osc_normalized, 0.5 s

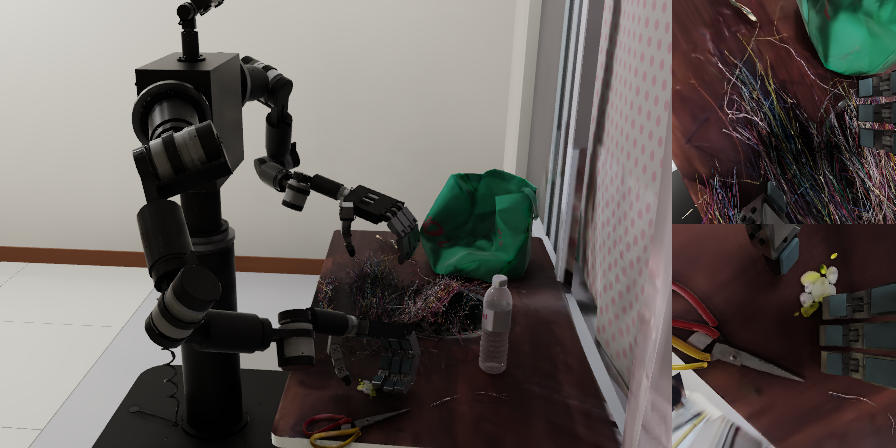R 376 -342 21, -12 -42 -90, -97 -16 20, 55, tips -111 -59 135, -115 -119 129, -93 -142 135, -69 -160 128. L 357 215 106, -13 15 -98, 97 22 -9, 114, tips -110 42 144, -160 174 128, -136 196 128, -107 213 121. Camera 463 -1776 913, -9 93 -34, 99 10 0

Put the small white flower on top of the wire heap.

[-0.459, 0.000, -0.005, -0.006, -0.006, 0.006, 0.05, 0.000, 0.000, 0.000, 0.000, 0.000, 0.000, 0.000, 0.000, 0.000, 0.000, 0.000, 0.000, 0.000, 0.000, 0.000, 0.000, 0.000, 0.000, -1.00, 0.000, 0.000, 0.000, 0.000, 0.000, 0.000, 0.000, 0.000, 0.000, 0.000, 0.000, 0.000]
